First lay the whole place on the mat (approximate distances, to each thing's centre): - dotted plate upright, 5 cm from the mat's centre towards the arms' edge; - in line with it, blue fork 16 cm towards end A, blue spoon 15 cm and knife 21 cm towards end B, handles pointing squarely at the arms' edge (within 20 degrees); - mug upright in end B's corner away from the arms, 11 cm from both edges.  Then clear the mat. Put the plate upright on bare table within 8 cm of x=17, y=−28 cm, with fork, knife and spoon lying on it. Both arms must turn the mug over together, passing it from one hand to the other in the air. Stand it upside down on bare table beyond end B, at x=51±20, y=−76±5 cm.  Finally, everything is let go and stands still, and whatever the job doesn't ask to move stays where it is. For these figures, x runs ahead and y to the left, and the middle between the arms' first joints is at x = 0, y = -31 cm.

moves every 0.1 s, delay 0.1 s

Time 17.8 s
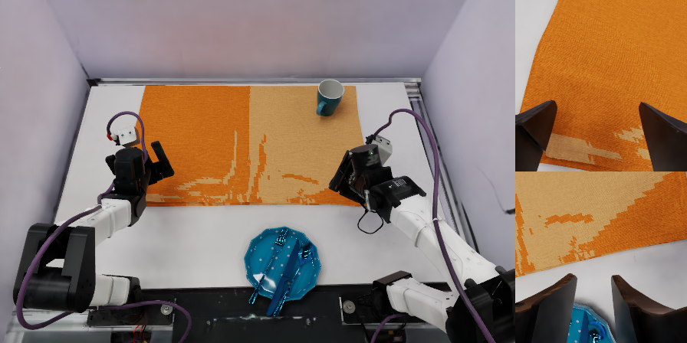C560 R554710363493575566591532473035 L428720386488547587595481524086

R491510454492499508500
R489513446491498508500
R491509455492498507500
R492510455491499507500
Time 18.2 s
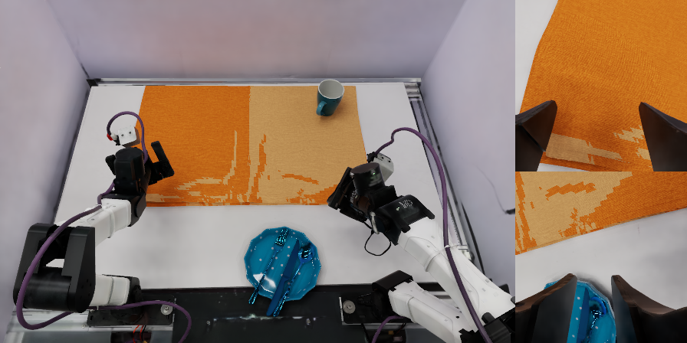C560 R551711351487575564589538474035 L428720386488547587595481524086

R493512453490500507500
R492515446490499508500
R495513454490500506500
R498511455491501505500
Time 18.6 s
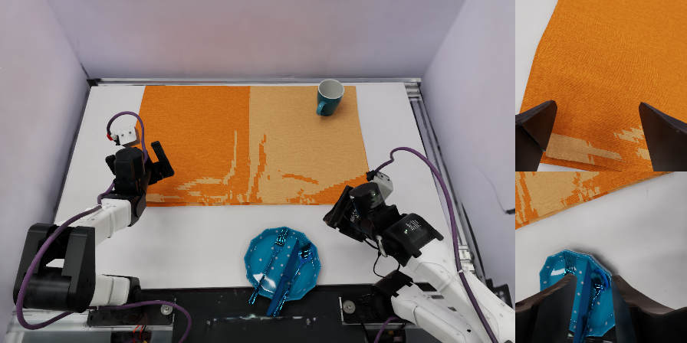C560 R548712337477576561586545477035 L428720386488547587595481524086

R499511455491502505500
R499515448490502504500
R503513459492504503500
R506515463492506502500
